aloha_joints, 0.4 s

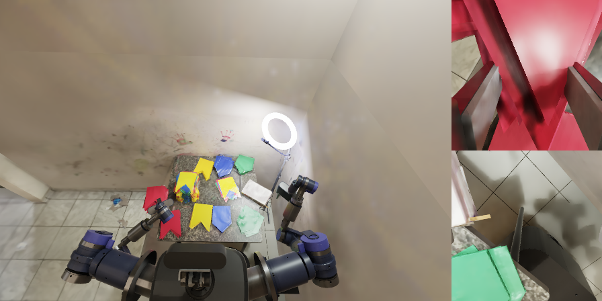R joints 122 -82 -56 -109 -13 139 18, 418 -477 178, 2 0 -100, -71 -70 -1, 90. L joints 76 81 -54 -111 11 114 -75, 412 369 82, 35 26 -90, 51 -86 -6, 38. Camera -96 -66 1356, 63 -1 -78, 1 -100 2
[1.327, 1.419, -0.946, -1.934, 0.187, 1.991, -1.314, 0.42, 2.125, -1.431, -0.984, -1.908, -0.234, 2.421, 0.312, 1.00]

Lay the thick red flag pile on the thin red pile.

[1.337, 1.443, -0.914, -1.951, 0.214, 2.017, -1.334, 0.00, 2.125, -1.431, -0.984, -1.908, -0.234, 2.421, 0.312, 1.00]
